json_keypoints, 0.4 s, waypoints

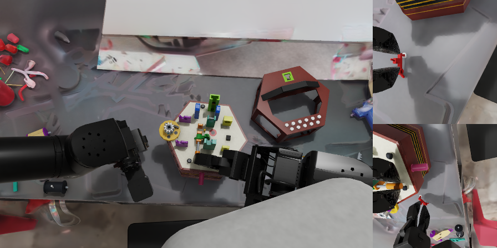R 306 18 150, 28 58 -76, 13 76 63, 11. L 372 191 45, 19 3 -98, -32 95 -4, 22. Camera 151 56 914, 31 -2 -95, -5 -100 0
{"right": {"points": [272.3, -51.6, 241.5, 304.2, 6.3, 140.1, 308.2, 30.3, 159.9]}, "left": {"points": [348.5, 187.7, 162.5, 364.9, 210.7, 44.0, 378.2, 171.1, 45.5]}}

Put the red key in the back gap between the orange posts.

{"right": {"points": [272.5, -51.6, 241.6, 304.9, 10.7, 143.8, 307.5, 26.0, 156.5]}, "left": {"points": [359.7, 191.9, 156.6, 374.5, 213.4, 37.6, 388.1, 174.0, 39.5]}}
